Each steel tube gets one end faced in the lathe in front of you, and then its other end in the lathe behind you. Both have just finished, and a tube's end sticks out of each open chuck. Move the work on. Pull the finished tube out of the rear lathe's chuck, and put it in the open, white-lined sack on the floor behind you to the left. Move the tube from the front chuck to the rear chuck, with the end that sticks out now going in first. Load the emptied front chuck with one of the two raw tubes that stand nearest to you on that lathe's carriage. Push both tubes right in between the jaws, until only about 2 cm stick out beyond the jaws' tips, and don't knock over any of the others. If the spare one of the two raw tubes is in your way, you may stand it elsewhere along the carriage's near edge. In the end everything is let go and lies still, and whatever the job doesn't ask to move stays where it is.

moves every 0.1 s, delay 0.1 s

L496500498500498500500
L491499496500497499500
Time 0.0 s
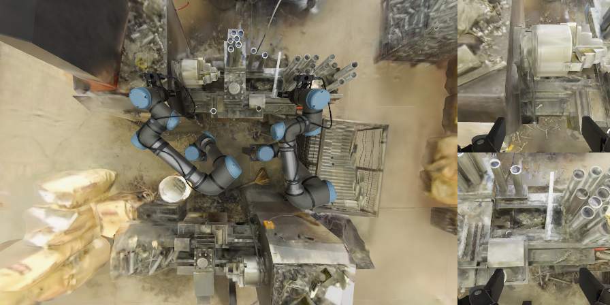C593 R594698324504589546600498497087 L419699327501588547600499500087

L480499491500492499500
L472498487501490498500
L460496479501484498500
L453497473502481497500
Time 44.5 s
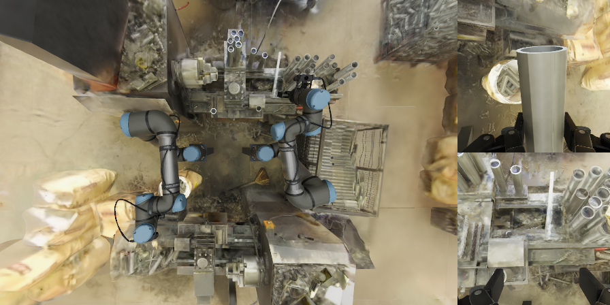C593 R594698324504589546600498497087 L385705133460588476409459500046

L557497433501472508490
L558495434501473508490
L558495434501475508490
L558494434500476508490
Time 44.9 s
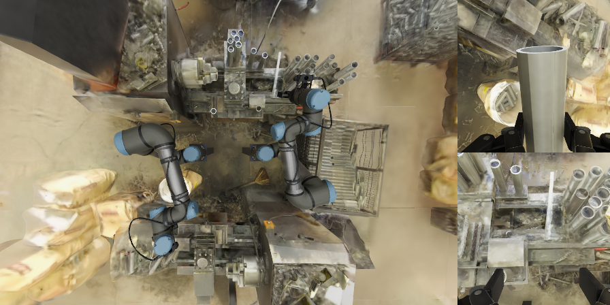C593 R594698324504589546600498497087 L406704108462585463419450469046

L558494434500477508490
L557493433500478508490
L556493432500480508490
L554494431499482508490
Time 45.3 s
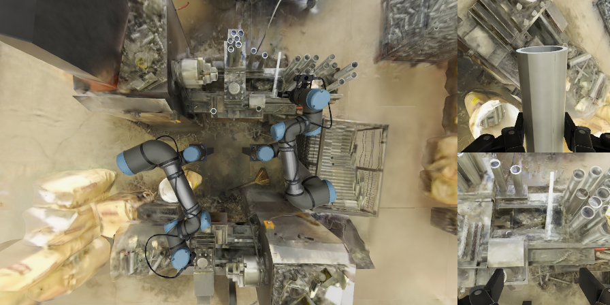C593 R594698324504589546600498497087 L426703084466581453437443447046

L553495430499483508490
L550498428499484508490
L548500427499484508490
L545504425498486509490
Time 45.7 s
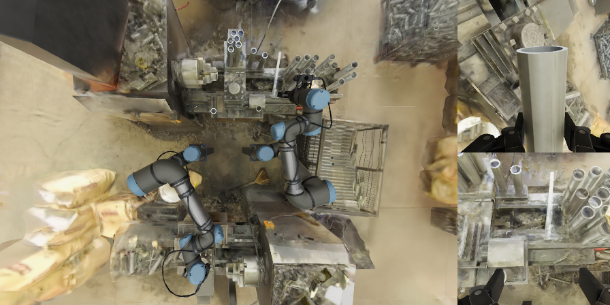C593 R594698324504589546600498497087 L445702058469578446455437436046

L543507425498487509490
L539513424498488509490
L536517424499489508490
L532525424499490508490
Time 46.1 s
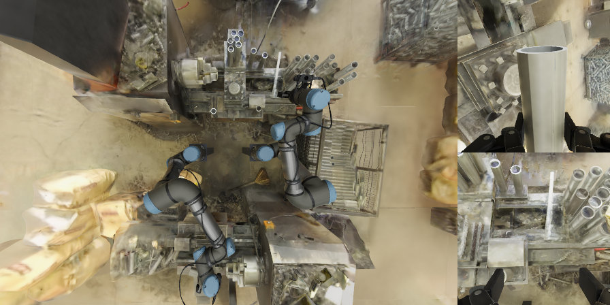C593 R594698324504589546600498497087 L460705031470573439474432431046

L529528424498491508490
L524536426498491509490
L521540428498492509490
L516548433499493509490
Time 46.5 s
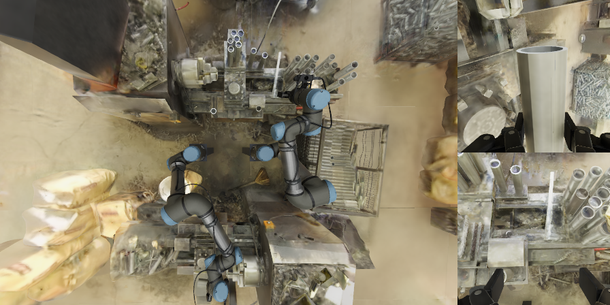C593 R594698324504589546600498497087 L470716003470569434489429430046

L513552438499494509490
L508557450500495508490
L505561459502497506490
L502560475503498504490
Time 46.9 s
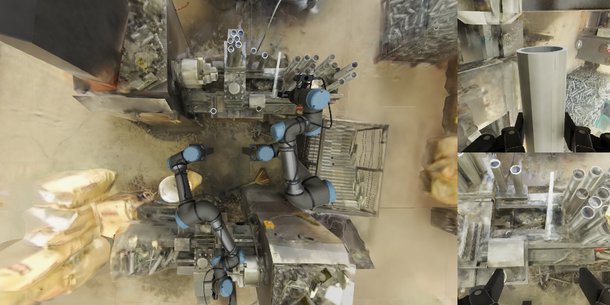C593 R594698324504589546600498497087 L474736000467566432502428430046

L501558484504499502490
L500552496504500501490
L500547499504501500490
L501534503
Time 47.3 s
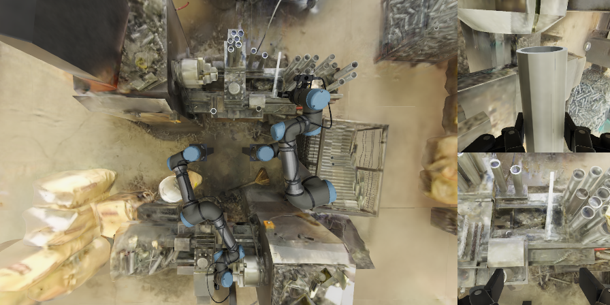C593 R594698324504589546600498497087 L474757000466568435505432427046

L501527503502500500490
L501515503
L502508502
L501504501
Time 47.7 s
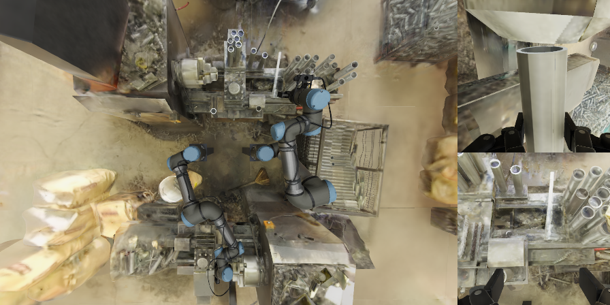C593 R594698324504589546600498497087 L474766000466569437505434425046

L501502501
L501499500
hold
L501498500
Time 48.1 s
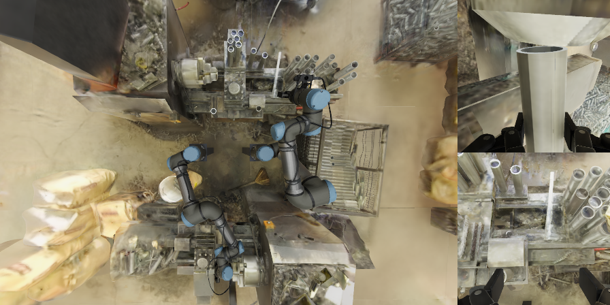C593 R594698324504589546600498497087 L474767000466569437505434425046

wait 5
L502499499
L503500499
L505501499
L506504500
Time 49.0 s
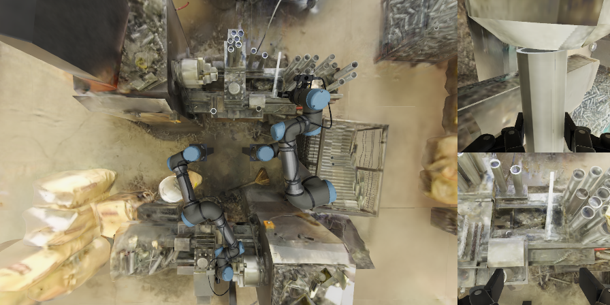C593 R594698324504589546600498497087 L475766000466569436505434425046

L506504500
L505503500
L503502500
L502499499
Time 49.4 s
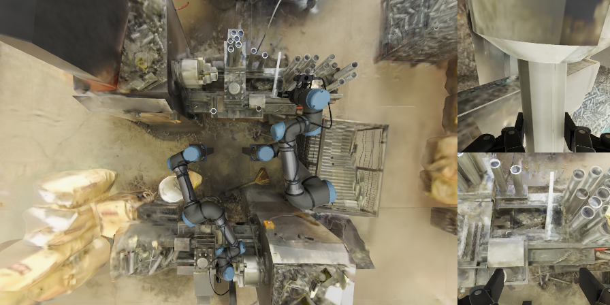C593 R594698324504589546600498497087 L477766000466569436505434425046

L501498499
L501497500
L502498500
L503498500
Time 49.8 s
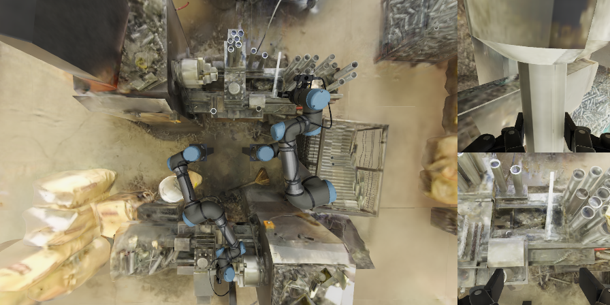C593 R594698324504589546600498497087 L478765000466569436505434425046

L504498499
L505503500
L506504500
L506504500
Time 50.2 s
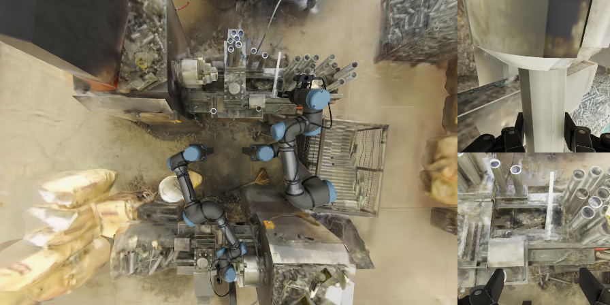C593 R594698324504589546600498497087 L479764000466569436505434425046

L503504499
L501503499
L500503500
L500502500
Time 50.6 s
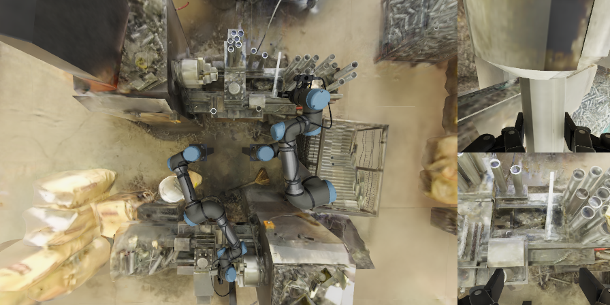C593 R594698324504589546600498497087 L480765000466569436505434425046

L499502500
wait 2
L502503500500500499490
L504504500500500497490
L510506500500500494490
L514507500500500492490
L518507500499500490490
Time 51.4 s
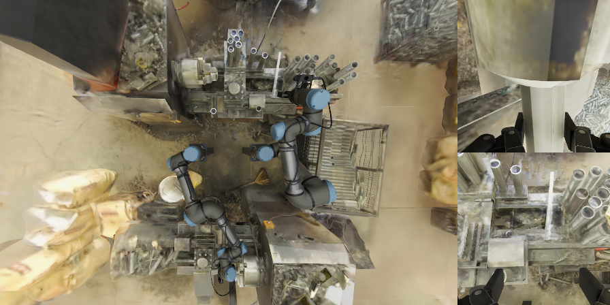C593 R594698324504589546600498497087 L483767000469571436502434425046

L521506499499499490490
L522506499500499491490
L521503499500498493490
L515502500500499496490
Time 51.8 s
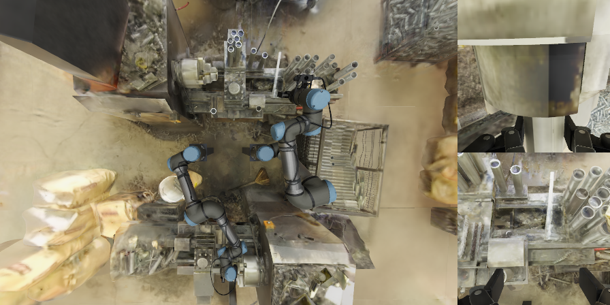C593 R594698324504589546600498497087 L489769000478573436495433426046

L510501500
L505500500
L503500500
L501499500500500500514
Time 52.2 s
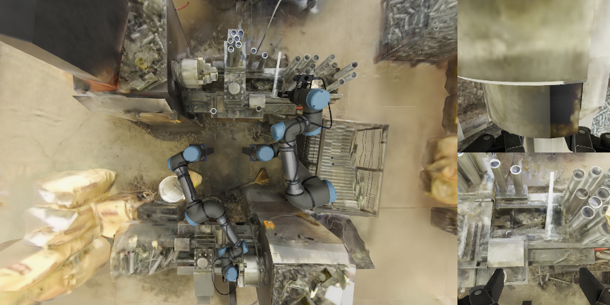C593 R594698324504589546600498497087 L493769000480574435494433426046

L501499500500500500512
L500499500500500500512
L500500500500500500510
L495502500
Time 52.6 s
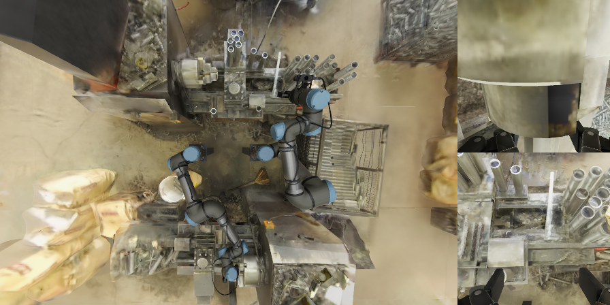C593 R594698324504589546600498497087 L493769000480574435494433426058

L489503500
L475504501500499500500
L464503500500498501500
L459503500
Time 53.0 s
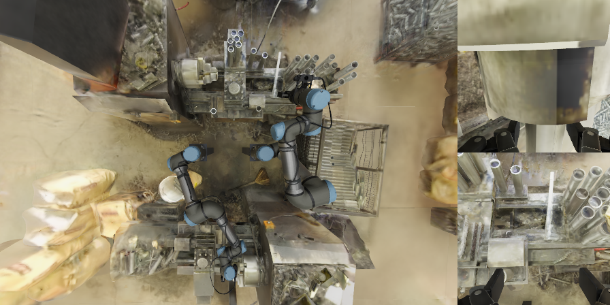C593 R594698324504589546600498497087 L488771000481574435494433426058

L462503500500498501500
L474501501
L483500501
L494498500
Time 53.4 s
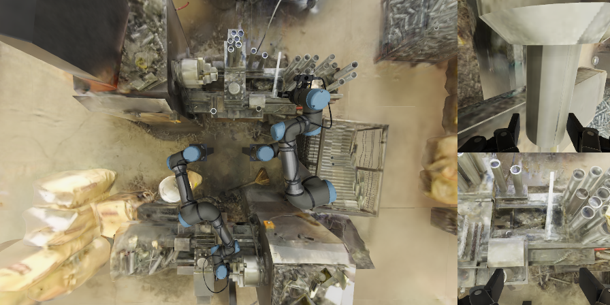C593 R594698324504589546600498497087 L476772000481574435496433426058

L496499500
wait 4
L497499500
L495499500
L496499500500500500460
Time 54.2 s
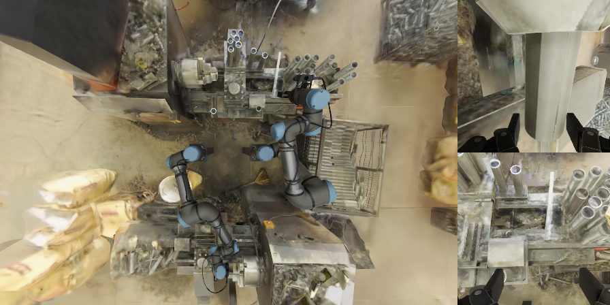C593 R594698324504589546600498497087 L474772000481574435496433426058

L498499500500500500460
L500500500500500500460
L500500500500500500460
L502498501500500500460
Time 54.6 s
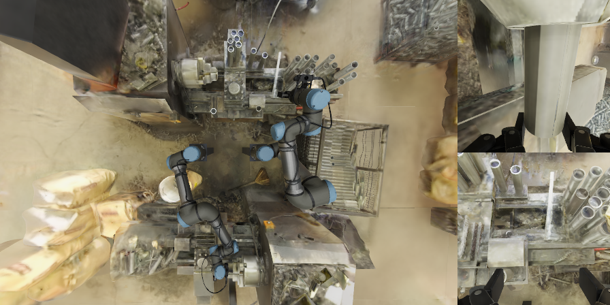C593 R594698324504589546600498497087 L473772000481574435496433426045

L505496501500500500460
L511493503
L517489503
L524489502
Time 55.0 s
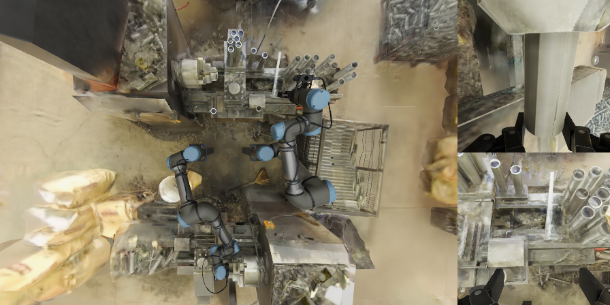C593 R594698324504589546600498497087 L475771000481574435497434425045

L528490500
L531494499
L531499499
L528501499
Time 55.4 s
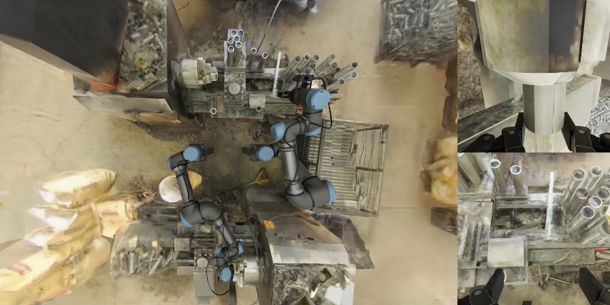C593 R594698324504589546600498497087 L485768000481574435496433426045

L524502499
L516503499
L510503499
L505502500
